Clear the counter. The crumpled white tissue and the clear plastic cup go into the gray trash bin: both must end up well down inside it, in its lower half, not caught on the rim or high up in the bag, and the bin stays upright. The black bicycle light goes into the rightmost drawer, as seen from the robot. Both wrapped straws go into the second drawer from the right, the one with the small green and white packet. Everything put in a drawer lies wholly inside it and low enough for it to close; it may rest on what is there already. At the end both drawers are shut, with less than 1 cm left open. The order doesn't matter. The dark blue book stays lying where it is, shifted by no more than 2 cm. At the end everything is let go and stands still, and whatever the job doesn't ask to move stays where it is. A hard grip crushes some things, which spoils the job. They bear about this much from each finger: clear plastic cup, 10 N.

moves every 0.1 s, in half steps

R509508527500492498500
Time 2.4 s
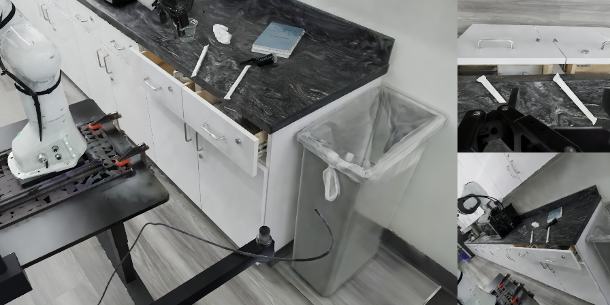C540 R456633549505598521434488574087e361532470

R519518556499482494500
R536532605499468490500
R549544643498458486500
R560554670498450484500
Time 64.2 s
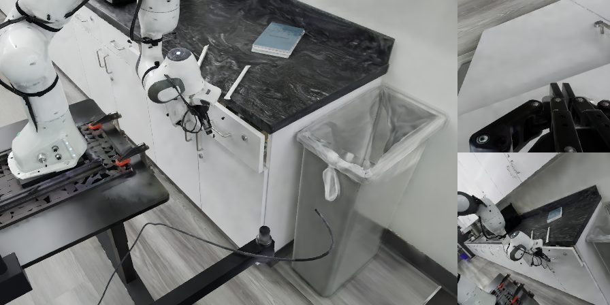C540 R480724544521596520467488594007e437566507

R548518533502506496500
R542518529502506496500
R535518522501506494500
R526520517500506496500
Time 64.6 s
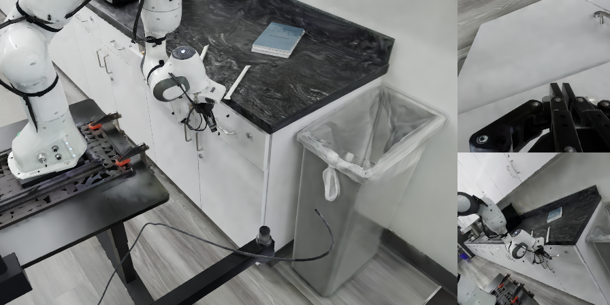C540 R485723547523595521467487593007e437567508

R513522511
R505526507
R501526506
R502522502
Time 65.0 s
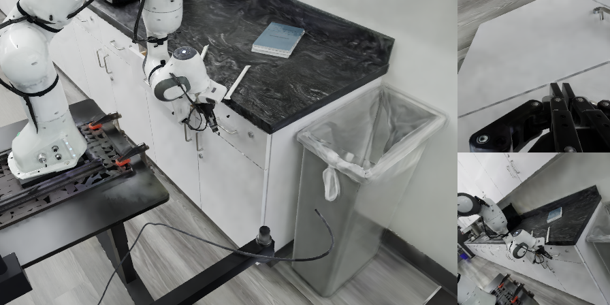C540 R485725548523595520469487594007e437568510

R506512497
R509504493
R507496491
R503492494
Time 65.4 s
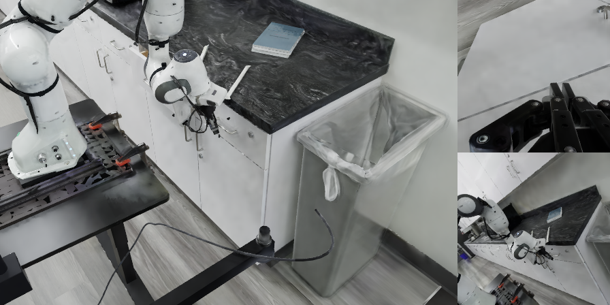C540 R486727548524595519470488595007e438570511

R500492498
R498494500
R496494500
R496494500
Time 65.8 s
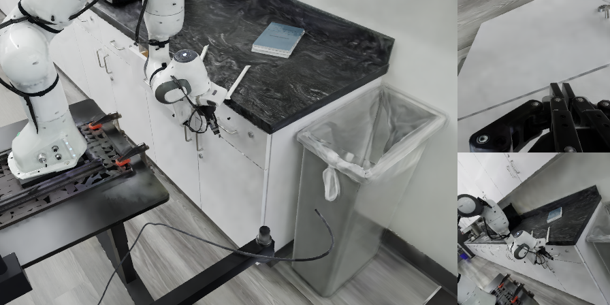C540 R486727548524595519469488595007e438570511

R496494500
R496494500
R496494498
R496494498
R496494498
R496496498
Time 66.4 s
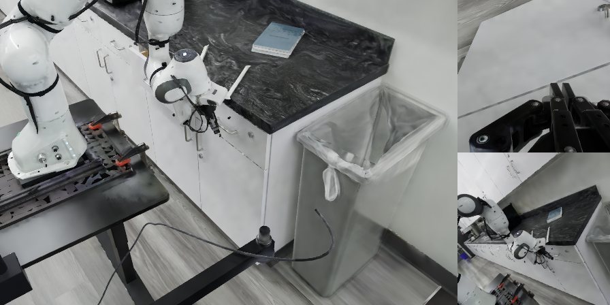C540 R487726548524595520469489594007e438570511

R496496498
R496498498
R496500498
hold
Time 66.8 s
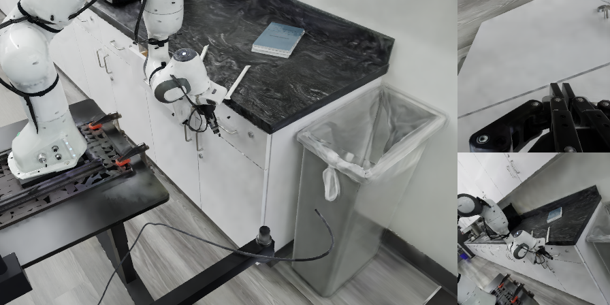C540 R486726548524595519469489594007e438570511

hold
hold
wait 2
R482480502492488501500
R464458504484478500500
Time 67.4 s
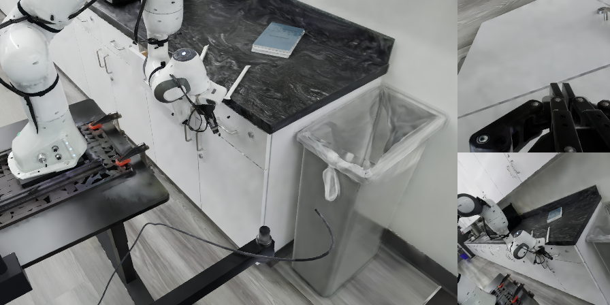C540 R485726548523595519466490594007e436568512

R432422506472460499500
R408390507462448500500
R387372517458436499500
R374364529459430497500
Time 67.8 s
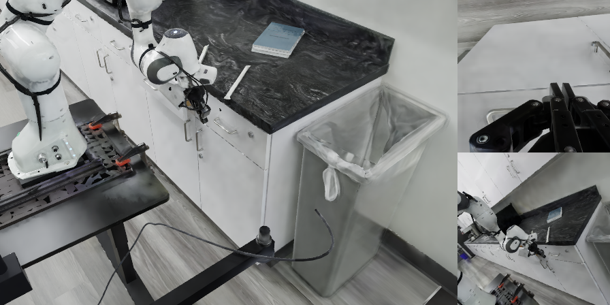C540 R474714550520598507442506581007e418556521

R366380546465426494500
R365400556469424492500
R370432573474420487522
R379454586478418482522
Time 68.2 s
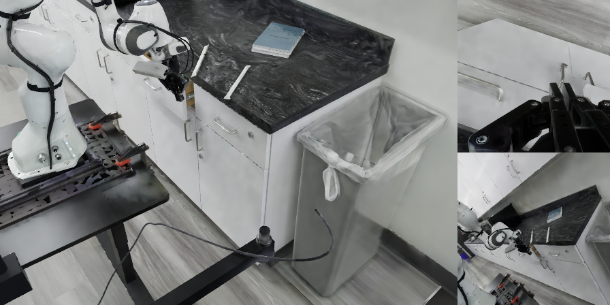C540 R452699561522598501417518552015e390544525

R391472601481416478521
R400484608483418474509
R409488617483418472500
R417492620482420468500
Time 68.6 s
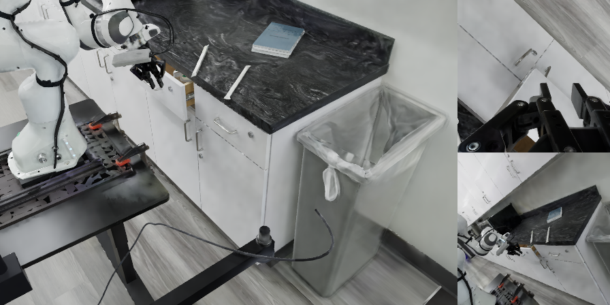C540 R431696576529596504405528513030e370543527

R426502629482420464500
R436508640481420460500
R451530651481422456500
R465550655483426454500
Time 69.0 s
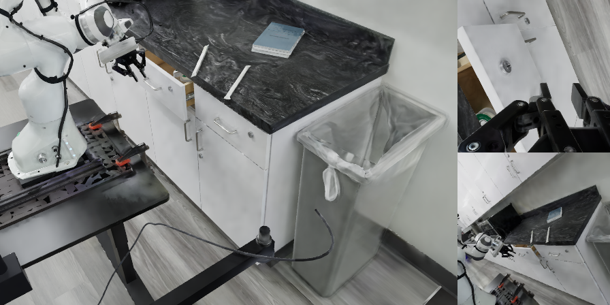C540 R414697593538592511411540476030e353550532

R489574648487436457500
R502594641491444461500
R516592619496456468500
R523584598499464474500
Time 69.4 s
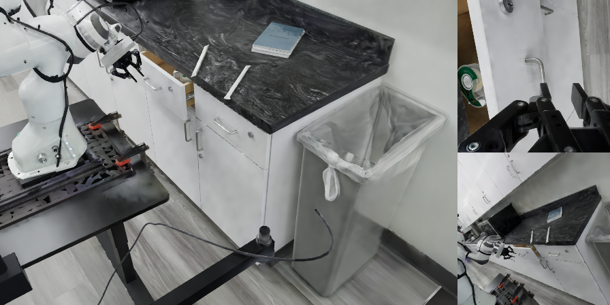C540 R410708608548586517426550455030e340566542

R525564576500472480500
R521548562500478484500
R515528547501484490500
R510516537501488494500
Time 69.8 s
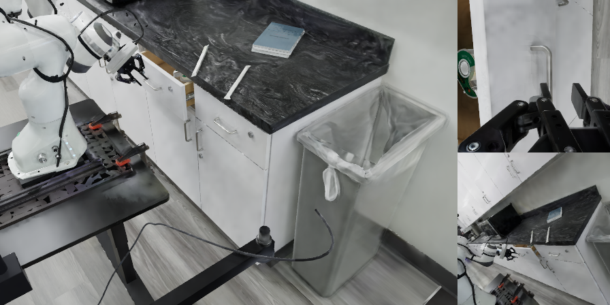C540 R412714614552583520433554450030e336576546

R507510529502490496500
R507508525502492496500
R509508523502492496500
R508508521502492496500
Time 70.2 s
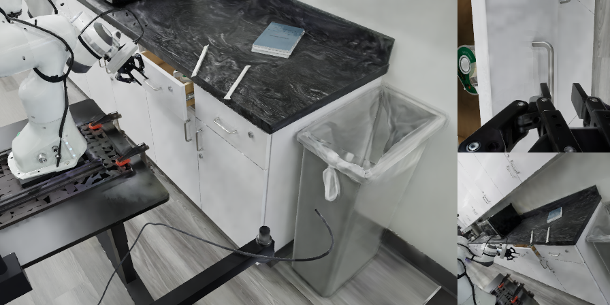C540 R411714615552583521434554449030e336577547

R510508519502492496500
R514508515
R513506509
R509502505
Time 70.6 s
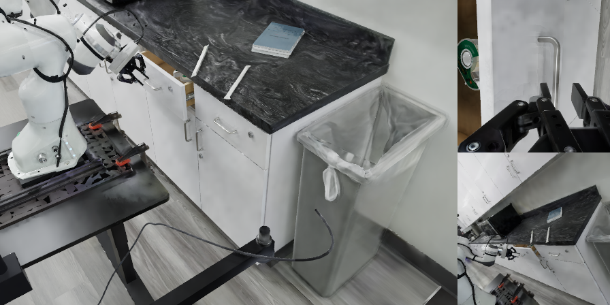C540 R413715617553582523436556447030e336579548

hold
R498496500
R496496498
R496496496
R496496496
R496496496
R496496496
R496496496
R496496496
R496496496
R496496496
R496496496
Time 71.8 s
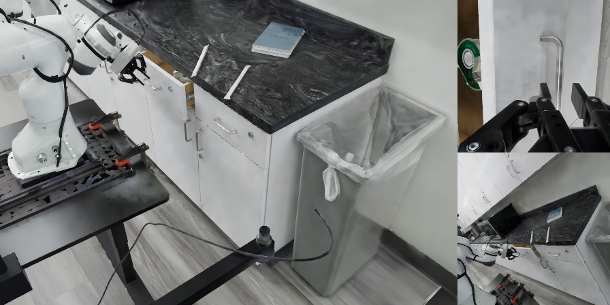C540 R413716618553582523436556447030e336580548

R498496496
R497498494
R499500494
R499500492
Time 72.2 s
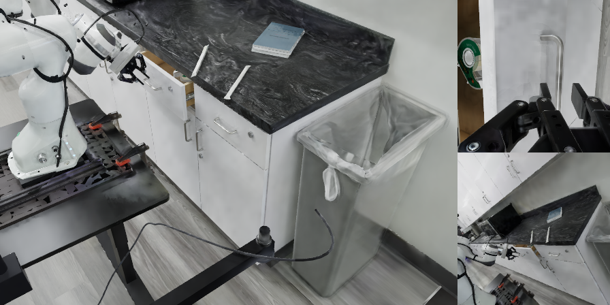C540 R413715618553582523436556447030e336580548

R499500494
hold
hold
R508510503
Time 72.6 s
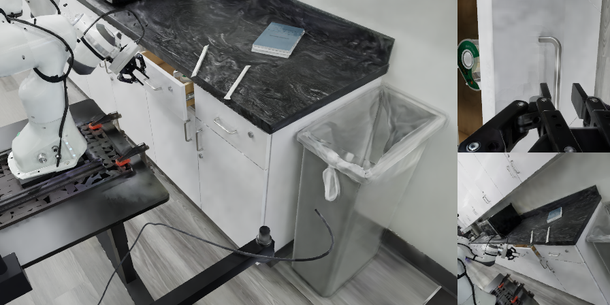C540 R412715617553582523436556447030e336579548

R517522508
R523532511
R532542514
R534548518
R535552524
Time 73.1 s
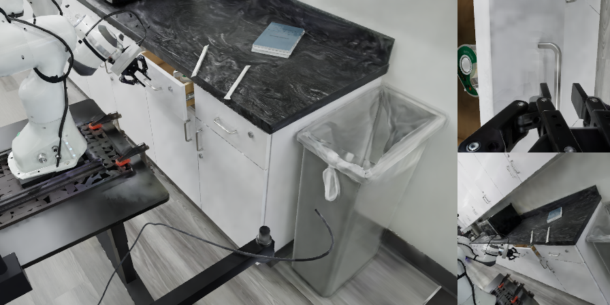C540 R415717616553582521435555448030e337580549

R527546527
R521538526
R515532524
R510528521
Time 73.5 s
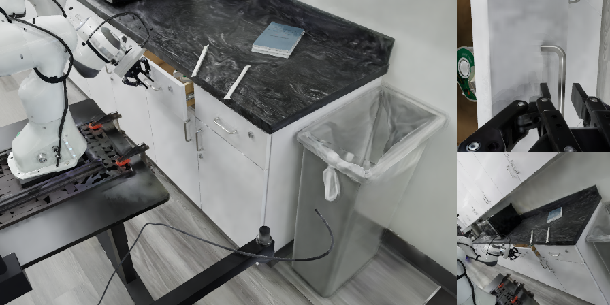C540 R417719617553582521435555448030e338583551

R508526519
R510524517
R509518511
R507510507
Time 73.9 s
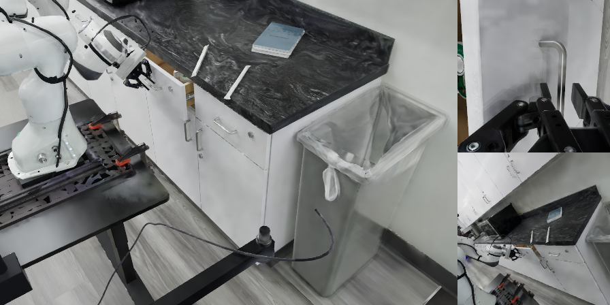C540 R417722619552582522436555447030e339586553

R507502505
R505496506
R505494506
R505494506
R505494506
R505494506
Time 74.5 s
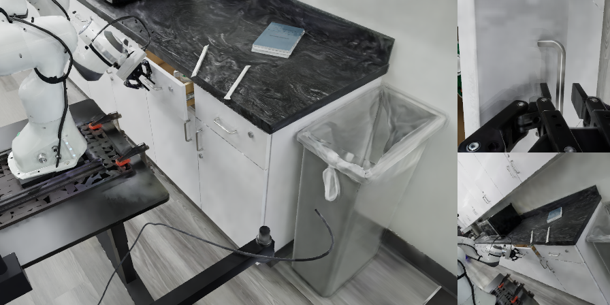C540 R417723619552582522436555447030e339586553

R504494504502502500470
R504494504502502500470
R504494504502502500472
R500498498500500500486
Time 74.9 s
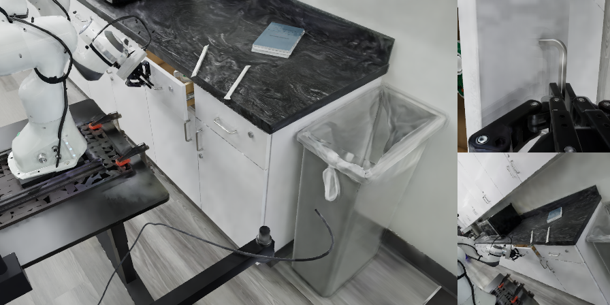C540 R417723620552582523436555447009e339586553

R504494500500500500491
R504494500500500500491
R482496482500500500491
R462496466498500502491
R431496442
R402498417496500504491
R375498394494502505491
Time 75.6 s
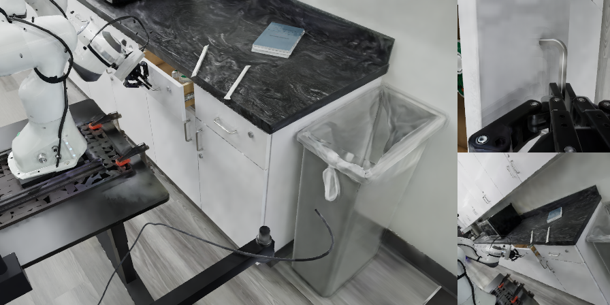C540 R414723617552582523436556447009e336586551

R355500380493502507491
R349500374493502509491
R351500374493502511491
R369500390493502511491
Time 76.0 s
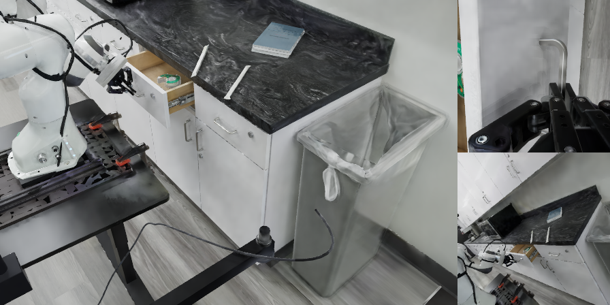C540 R400723605552583522436554446009e326583543

R386502404493502511491
R409502424493502509491
R424502436495502509491
R440502451495502507491
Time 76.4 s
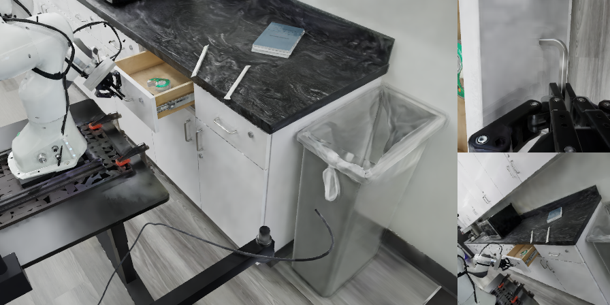C540 R391723598550584521435553445009e321580537

R451502457495504507490
R455502463495504507491
R458502465495504507491
R458502465495504507491
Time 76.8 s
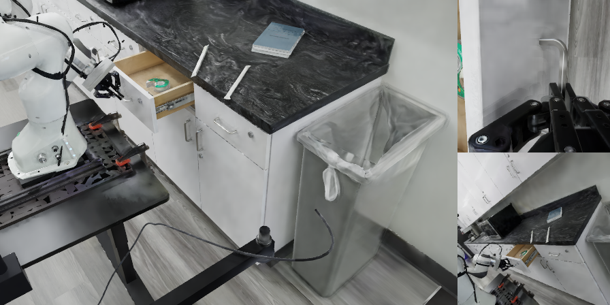C540 R391723598550584521435553445009e320580537

R458502465495504507491
R460502464495502507491
R464502468496502504491
R469502471
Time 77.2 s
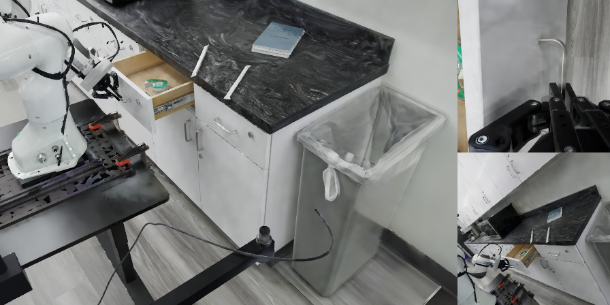C540 R389723596549585520434552445009e321579536

R471500473
R473500477
R478500480
R482500484
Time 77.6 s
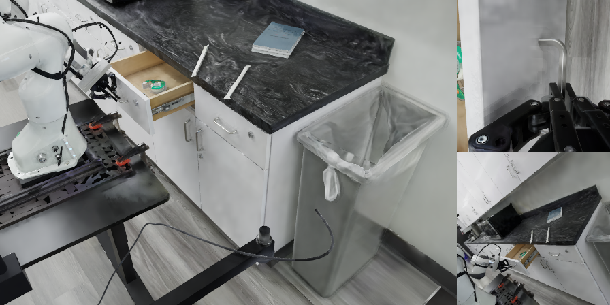C540 R387723595549585520434551445009e320578535

R484500486
R489500489
R491500491
R491500491
